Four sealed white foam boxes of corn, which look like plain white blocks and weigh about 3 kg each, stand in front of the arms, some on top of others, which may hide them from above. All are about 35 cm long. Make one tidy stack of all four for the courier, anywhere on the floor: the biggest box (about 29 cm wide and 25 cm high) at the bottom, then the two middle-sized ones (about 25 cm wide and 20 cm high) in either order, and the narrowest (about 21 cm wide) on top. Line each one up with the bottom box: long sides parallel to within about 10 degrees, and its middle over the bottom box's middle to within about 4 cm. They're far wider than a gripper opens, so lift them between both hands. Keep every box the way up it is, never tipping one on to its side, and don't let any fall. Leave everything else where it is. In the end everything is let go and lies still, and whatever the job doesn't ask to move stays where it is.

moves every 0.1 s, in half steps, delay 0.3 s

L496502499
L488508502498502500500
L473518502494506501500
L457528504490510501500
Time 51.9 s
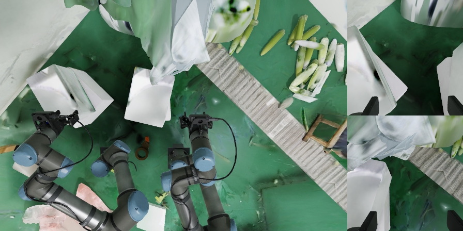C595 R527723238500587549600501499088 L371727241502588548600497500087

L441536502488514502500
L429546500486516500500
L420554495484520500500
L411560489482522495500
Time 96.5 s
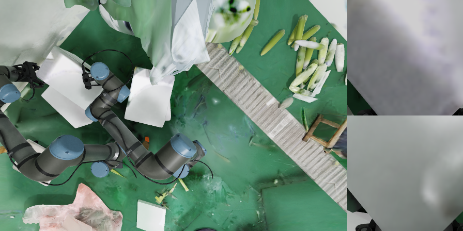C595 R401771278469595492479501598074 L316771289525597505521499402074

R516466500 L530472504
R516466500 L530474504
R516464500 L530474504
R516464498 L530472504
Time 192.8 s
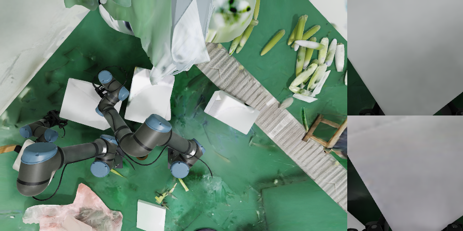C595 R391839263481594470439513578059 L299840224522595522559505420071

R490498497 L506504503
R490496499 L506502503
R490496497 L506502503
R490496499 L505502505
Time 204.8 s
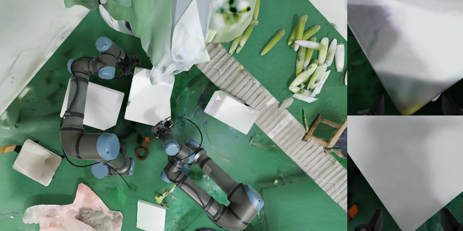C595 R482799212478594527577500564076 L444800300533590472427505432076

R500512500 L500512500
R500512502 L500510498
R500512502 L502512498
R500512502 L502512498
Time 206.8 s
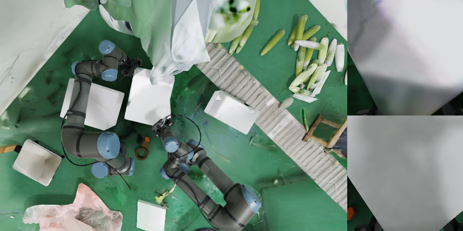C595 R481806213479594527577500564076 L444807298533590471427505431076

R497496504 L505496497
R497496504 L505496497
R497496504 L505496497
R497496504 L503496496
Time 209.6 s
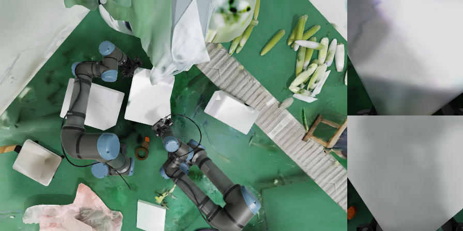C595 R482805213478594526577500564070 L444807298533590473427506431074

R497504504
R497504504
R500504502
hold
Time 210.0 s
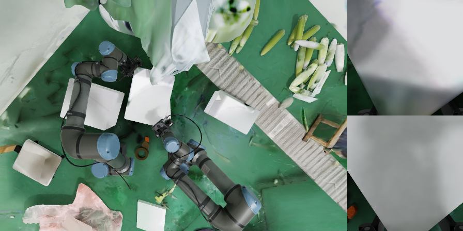C595 R482805213478594526577501564070 L444807298533590473427506431073

hold
L503500496
R500500500 L503500496
R500500502 L503502496
R500498502 L505502495
L505502495
R500500500 L500500500
hold
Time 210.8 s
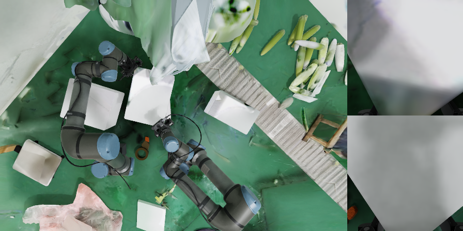C595 R482805213478594526577501564070 L444807298533590473427506431073

L495500507
L495500507
L495502505
hold
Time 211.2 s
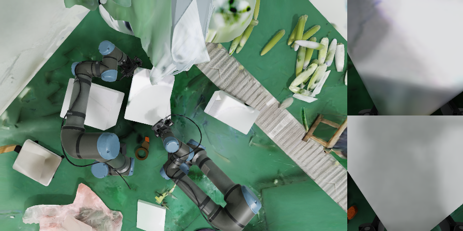C595 R482805213478594526577500564070 L444807299533590473427506431071

hold
R500500498500500500507 L500500500502500500507
R500500498500500500507 L500500500502500500507
R500500498500500500507 L500500500502500500507
hold
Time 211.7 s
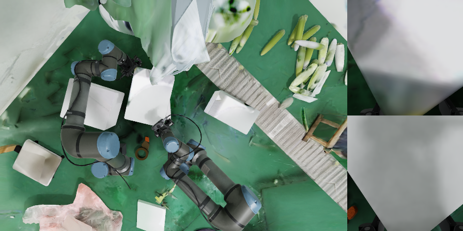C595 R481804213478594526577500564070 L444807299533590473427506431070

hold
hold
hold
hold
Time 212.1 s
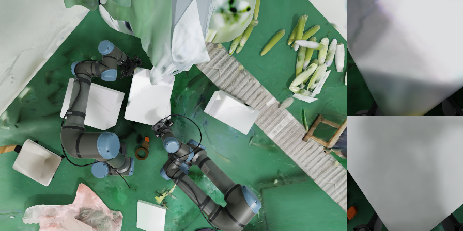C595 R481804213478594526577500564077 L443807299533590473427506431077

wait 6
R502504502 L500498500
R501508504 L502498498
R499510504 L503498496
R500508502 L503498496
R500506502
R500504502 L503500496
R497502504 L503500494
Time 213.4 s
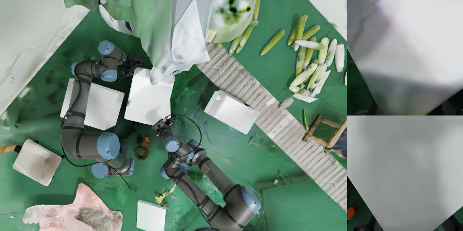C595 R482806213478594526577500564077 L444807299533591473427506431077

L503500496
R497498504 L502500498
R497494504 L502500498
R497494504 L503500496
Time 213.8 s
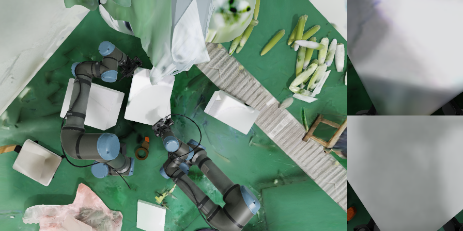C595 R481807214478594526577500564077 L444807298533591473427506431077

R498496502
R498496502
R497494504 L503500496
R497494504 L503500496
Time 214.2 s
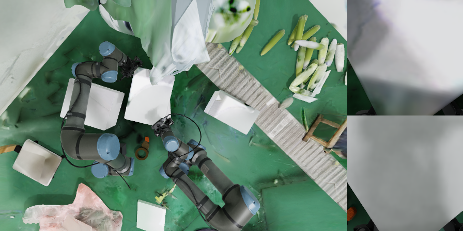C595 R481806214478594526577500564077 L444807298533591473427506431077

R497494506 L503500496
R495492505 L503500496
R495492505 L503500496
R495490505 L503500496
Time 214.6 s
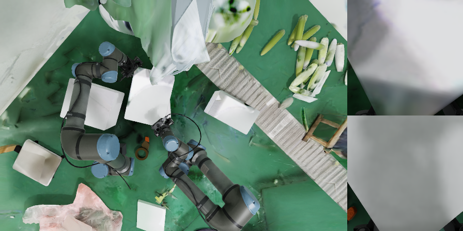C595 R481806214478594526577500564077 L444807298533591474428506431077

R497492506 L503500496
R497492506 L503500496
R497492506 L503500496
R495492505 L503500496
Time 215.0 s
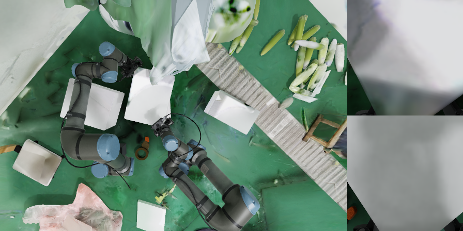C595 R481805214479594525577500564077 L444807298533591474428506431077

R495492505 L503500496
R495492505 L503500496
R497492506 L503500496
R497492506 L503500496
R495492505 L503500496
R495492505 L503500496
R495492505 L503500496
R495492505 L503500496
R495492505 L503500496
R495492505 L503500496
R495492505 L503500496
R495492505 L503500496
R495490507 L503500494
R495490507 L505500495
R495490507 L505500495
R495490507 L505500495
R495490507502500502494 L505498495498500500494
R495490507502500502494 L505498495498500500494
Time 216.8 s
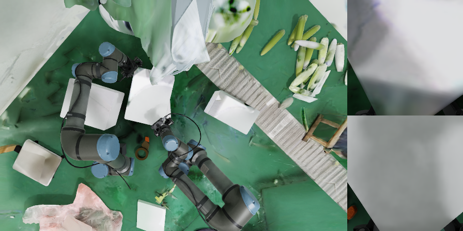C595 R481805214479594525577500564077 L444807298533591474428507431077

R495490507502500502494 L503498494498500500494
R495490507 L505500495
R495490507504500503488 L505500495498500500488
R495490507 L505500495
R495490507 L505500495
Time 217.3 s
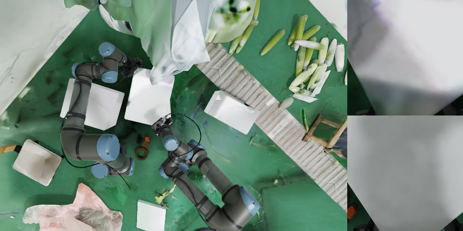C595 R481805214479595525577501564077 L444807298533591474428506431077

R495490507 L505498495
R495490507 L505498495
R495490507 L505498497
R495490507 L505500495
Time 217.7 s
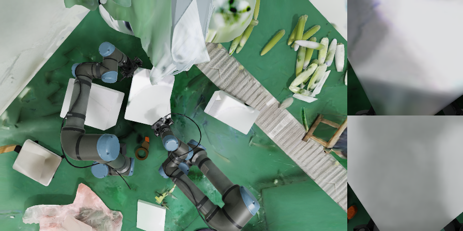C595 R481805214478594525577501564077 L444806298533591474428506431077

R495490507 L505500495
R495490505 L505500495
R495490507 L505500497
R495490507 L505500497
R495492507 L505498497
R493490507 L505500497
R493490507 L505500497
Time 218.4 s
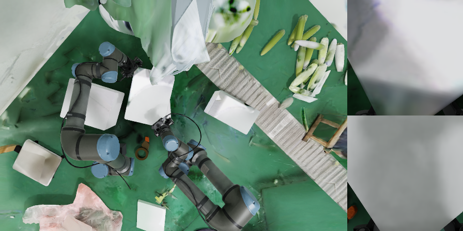C595 R481805214479594525577501564077 L444806298533591474428506431077

R495490507 L505500497
R495490507 L505500495
R495490507 L505500495
R493490507 L505500495
R493490507 L505500497
R493490507 L505500497
R495490507 L505500497
R495490507 L505500495
R495490507 L505500495
R495490507 L505500495
R495490507 L505500497
R495490507 L505500497
R493490507 L505500497
R493488507 L505496497
R495486507 L505494497
R495480507 L505488497
R495478507 L505484497
R495476507 L503480496
R495476507 L501482496
R494480511502496502490 L490486497500496498490
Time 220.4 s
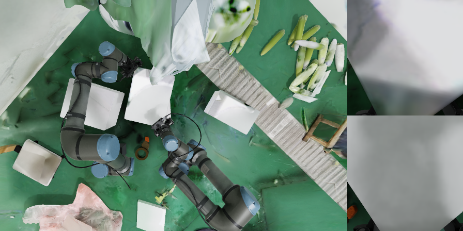C595 R481804214479594525577501564077 L444805298533591473428506431077

R494484515502492502490 L482492495500492498490
R494488517502490502490 L476492497500490500490
R492486517504492503490 L480492497498492500490
R492486515504494503490 L486492498
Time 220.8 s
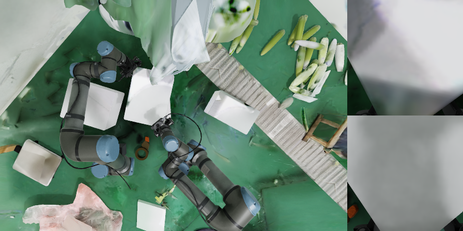C595 R481802215478595524575501566077 L442803297533591474429506430076

R492486513504494503490 L487494494498496498490
R492486511502496502490 L489492494500496498490
R490484513502496502490 L487490494500494498490
R492484511 L492492497
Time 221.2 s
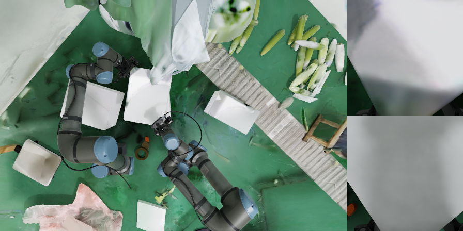C595 R481801216477595523573500569076 L439802297534591475432506427075

R492484511504496503490 L495492495
R492486511 L495492495498496500490
R490486511504496503490 L493492495
R490486511 L493494495
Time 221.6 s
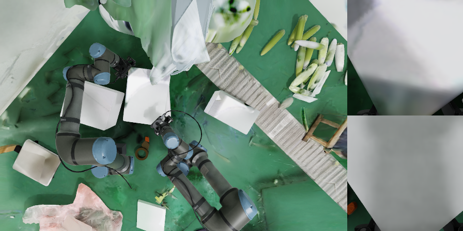C595 R481801217477595523571501570075 L436801297535591477434506425075

R490484511504496503490 L495494495500498500490
R493486509 L497494495
R493486509 L499494496
R493486509 L499496496498498498490
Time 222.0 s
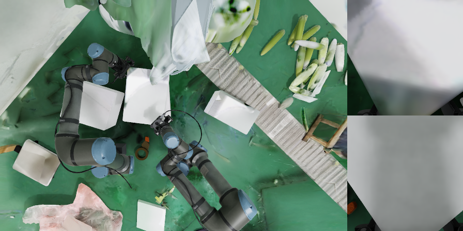C595 R481800217476595522570500572075 L434800297535591477435506424074

R491486509502498502490 L497496495
R493488509 L499496496
R493488507 L501494494
R493488507502498502490 L501494494
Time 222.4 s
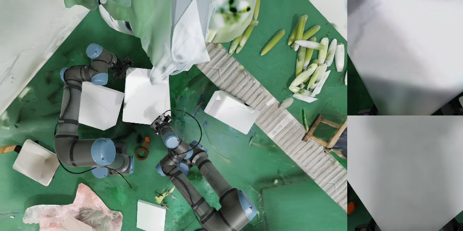C595 R480799218476594522569500572075 L433800297536591478436506423074

R493486509 L499494494500498500490
R493488509 L501496496
R493488509 L503496496
R491488509503498505490 L503496496
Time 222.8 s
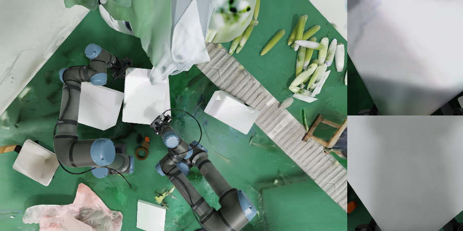C595 R480799218476595521568501573075 L432799297536591478437506423073

R491486509 L501496496
R491486509 L499494496498498498490
R493486509 L501494496
R493486509 L501494496
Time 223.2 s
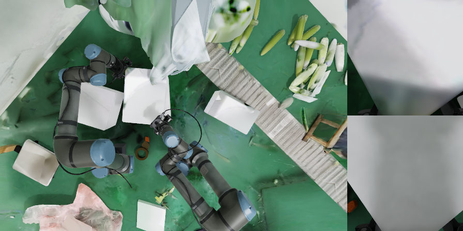C595 R480799218475595521568501574074 L431799296535591478437506422073

R493486509 L501496496
R493488509 L503496496
R493488507 L505498497
R493490507 L505498495
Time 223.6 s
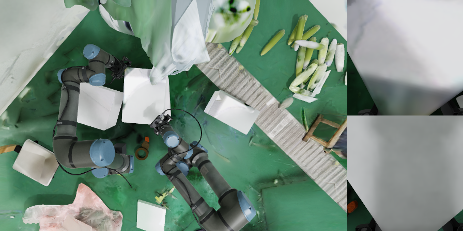C595 R480798218475594521567501574074 L431798296536591478438506422073

R493488507 L505498495
R493490507 L505498497
R493490507 L505498497
R493490509 L505498497
R495488509 L505498497
R495488509 L505498497
R493488507 L507498497
R493488507 L507498495
R493488507 L507498495
R495490507 L505498495
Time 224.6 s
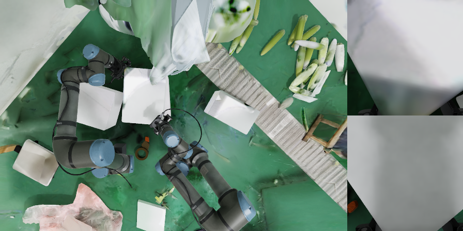C595 R480798218475595521567501574074 L430798296536591478438506422073

R495490507 L505498495
R493488509504498503490 L503496494
R493486509 L501496496
R490484511504496503490 L497494495498498500490
R490482511 L493492493498496500490
R488480510504494503490 L489488492500494500490
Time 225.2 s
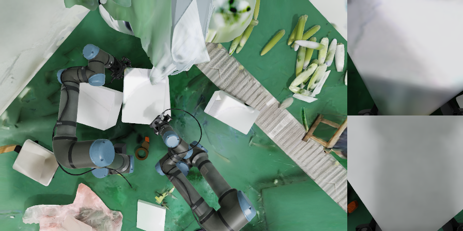C595 R480798218475595521567501574074 L430798296536591478438506422073

R488478510502494502490 L487486492
R486476512502494502490 L483484494500494498490
R484474512502494502490 L481484493498494498490
R484474512504494503490 L479482491498494498490
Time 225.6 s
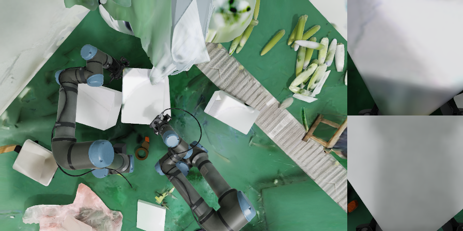C595 R479796219475594521565501576073 L427797296536591480440506420072

R484474510504494503490 L481482491498494498490
R484476510504494503490 L479482491500494500490
R484476510502494502490 L479482491500494500490
R482476510502492502490 L477482491500494500490
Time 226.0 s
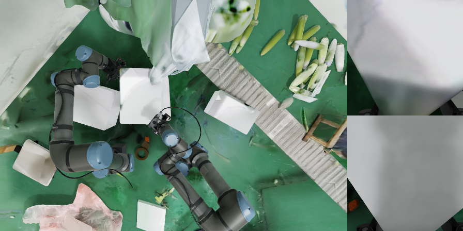C595 R477794220474594520562501578073 L423794295537591481443506418072

R482476510502492502490 L477484491498494498490
R482476510502494502490 L477484491498494498490
R484476510502494502490 L477484491500494498490
R483478508502494502490 L477484491500494500490
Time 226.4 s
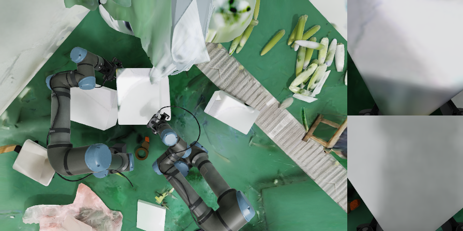C595 R476791221473594519559501581072 L418791294538591482446506416072

R483480508502494502490 L477484491500494500490
R487484508 L487490494
R487486508502496502490 L487492494500496498490
R487486506502496502490 L487492494500496498490
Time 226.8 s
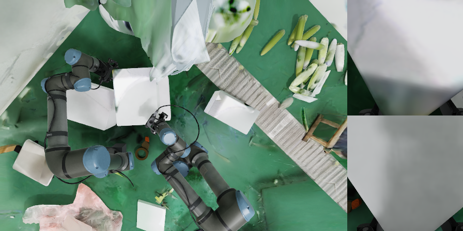C595 R474788221472594518556501583072 L414789292539591483449506414071

R487484506504494503490 L485490494
R487486506504494503490 L487490494500496500490
R487488506 L487494494
R485486508 L485494494500496500490
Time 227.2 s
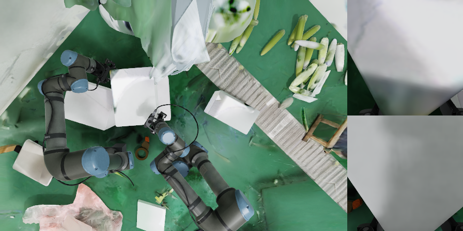C595 R472787222472594517554501584072 L410788291539591484452506413071

R487486506502498502490 L491494495
R489488507 L491494495500496500490
R489488507502496502490 L493494495
R489488507 L491496495
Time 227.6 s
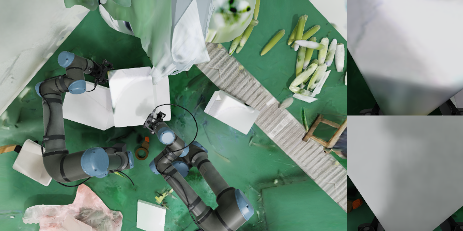C595 R471786222471594517553501585070 L408787290539591485454506412071

R489488507 L493496495500498498490
R489490507502498502490 L495496495
R491490507 L497496495
R491488507 L498496498500498498490
